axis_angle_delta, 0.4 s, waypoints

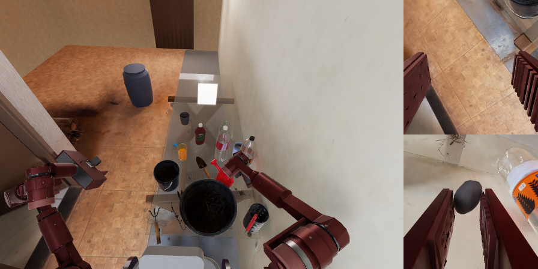R 474 -309 308, 29 -27 -92, 92 35 19, 15. L 382 367 473, 56 -2 -83, -53 -78 -33, 51. Camera -41 -58 1160, 68 -1 -73, 2 -100 3

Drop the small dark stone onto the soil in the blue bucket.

right position: 9.8 24.2 -8.1; rotation: 0.61 -0.22 0.76 26.1; gripper: 1.1
left position: 0.0 0.0 0.1; rotation: -0.86 0.09 0.51 0.3; gripper: 5.0
